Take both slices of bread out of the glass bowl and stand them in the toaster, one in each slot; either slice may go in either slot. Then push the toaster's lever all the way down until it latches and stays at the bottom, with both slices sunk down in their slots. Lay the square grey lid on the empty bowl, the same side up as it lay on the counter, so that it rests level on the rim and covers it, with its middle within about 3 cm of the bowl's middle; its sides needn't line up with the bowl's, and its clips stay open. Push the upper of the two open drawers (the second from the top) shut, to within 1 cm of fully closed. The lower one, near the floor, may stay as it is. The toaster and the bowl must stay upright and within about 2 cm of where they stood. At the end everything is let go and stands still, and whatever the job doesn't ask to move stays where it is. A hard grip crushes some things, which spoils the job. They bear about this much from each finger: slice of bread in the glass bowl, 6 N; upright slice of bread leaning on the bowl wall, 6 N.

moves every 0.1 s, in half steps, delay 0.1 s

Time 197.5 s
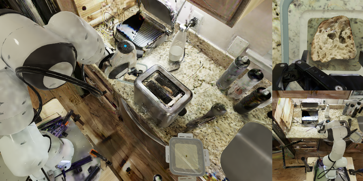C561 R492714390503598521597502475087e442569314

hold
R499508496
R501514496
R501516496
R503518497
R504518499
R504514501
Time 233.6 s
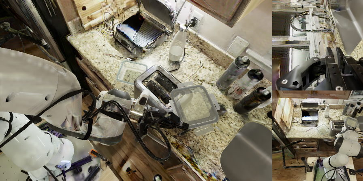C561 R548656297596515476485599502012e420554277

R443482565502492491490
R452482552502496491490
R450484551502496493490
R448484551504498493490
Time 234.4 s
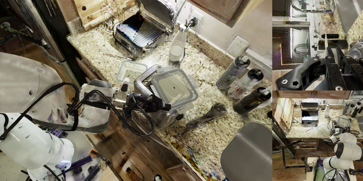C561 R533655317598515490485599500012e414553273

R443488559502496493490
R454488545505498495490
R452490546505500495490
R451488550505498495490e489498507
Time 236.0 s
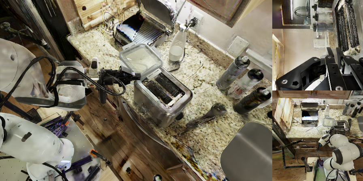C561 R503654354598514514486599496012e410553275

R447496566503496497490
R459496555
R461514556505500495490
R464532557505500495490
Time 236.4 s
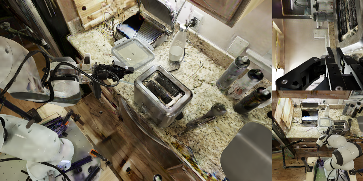C561 R495654363597513520488599495012e410553278

R459548565505498495490
R471572553507500494490
R485592537508504492490
R497606521510506491490
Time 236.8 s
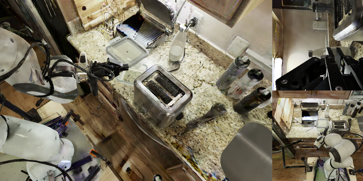C561 R490662368596511524490599494012e412554290

R502590516510508491490
R506592515510506491490
R509592512510504491490
R510596508510504491490
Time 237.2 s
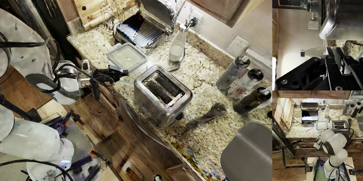C561 R491674368597510523492599494012e415558307

R508582508510504491490
R510574508510502491490
R510564508511500493490
R512556505511500493490
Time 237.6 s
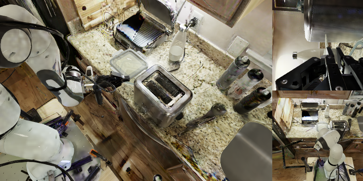C561 R492685367597509522492600494012e417563319

R511548503511500493490
R513540503511500493490e519546563
R513534503511500493490e519542555
R513530501511502493490
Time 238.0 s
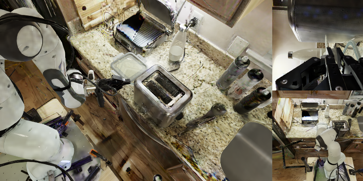C561 R492689367597508523493600495012e419567325

R511528501509502494490
R509526502509502495490
R507526502509500495490
R506520500511500495490
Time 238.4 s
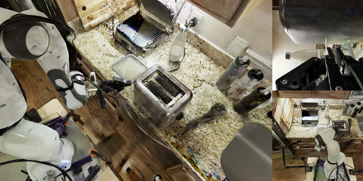C561 R493692366597508523493600494012e420569328

R506516500511502495490
R504510501511502495490
R505508503509502495490
R505506503509502494490
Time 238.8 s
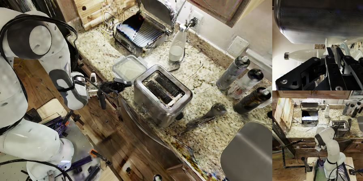C561 R494693366597507523494600495012e421571330

R502506501509502494490
R502508501507502496490
R502508499506502498490
R501504498
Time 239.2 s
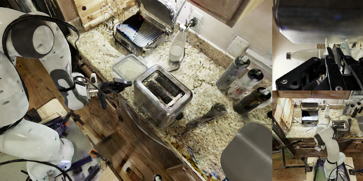C561 R494695367597505523495600498012e421573331

hold
R499496496
R499494496
R499494496
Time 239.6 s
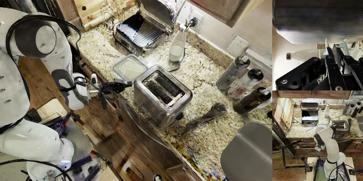C561 R494695367597505523496600499012e421573332

R499494498
R499494498
R498494499
R498494501
R498496501
R498496501
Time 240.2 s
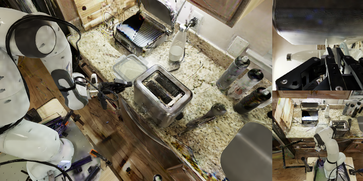C561 R494694367597504522496600500012e421573332

hold
hold
hold
hold
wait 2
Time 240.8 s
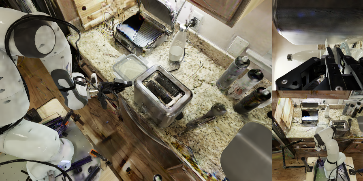C561 R494694367597504522496600499012e421573332

hold
hold
hold
hold
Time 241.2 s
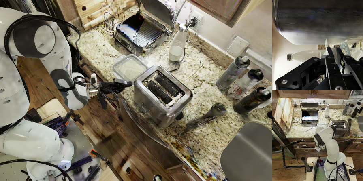C561 R494694367597504522496600499012e421573332

R494512502
R489522505
R489524505
R491530505
R495532503
R497534505
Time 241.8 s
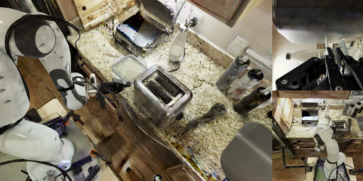C561 R492696366597506522495600498012e421574333

R500530506
R500530508
R502532508
R502534508
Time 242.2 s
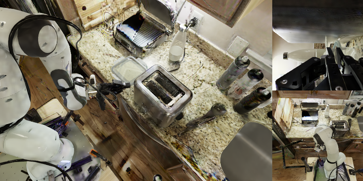C561 R492698366597506522494600497012e421575334

R502530508505500497490
R502524506505500497490
R502520506505500497490
R502518506
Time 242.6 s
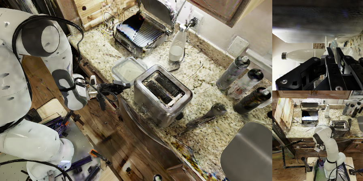C561 R492700367597506522494600497012e421577336

R501518504
R499516504
R499516504
R499512504
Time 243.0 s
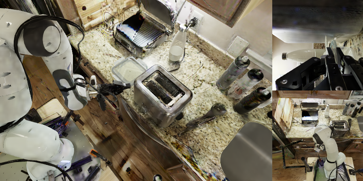C561 R492701367597505522495600499012e422578337

R501510502
R501506502
hold
hold
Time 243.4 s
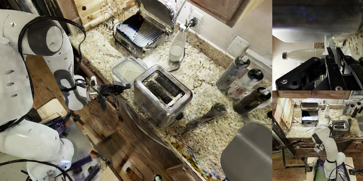C561 R492702367597504522496600499012e422580339

hold
R500500500498500501539
R500500500498500501539
R500500500498500501537
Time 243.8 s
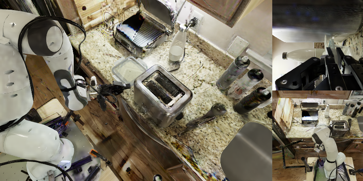C561 R492702367597504522496600499026e421580339

R502498499498500501528
R502498499498500501520
R502498499498500501511
hold
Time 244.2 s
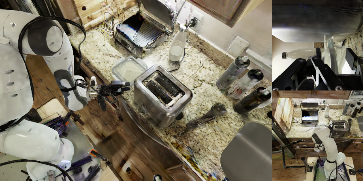C561 R492702367597504522496600499050e421580339

hold
hold
hold
hold
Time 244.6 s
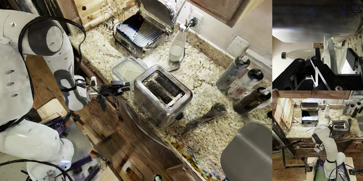C561 R492702367597504522496600498050e421580339

R501496502
R501496502
R501496502
R485496483
R473498468
R465498456
R469496461
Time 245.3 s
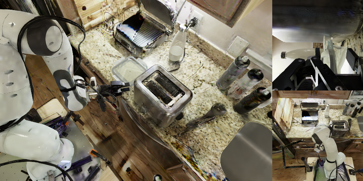C561 R490703365597505523496600496050e421580339

R469492463
R472488466508502498500
R474488466508502498500
R475486469507500496500
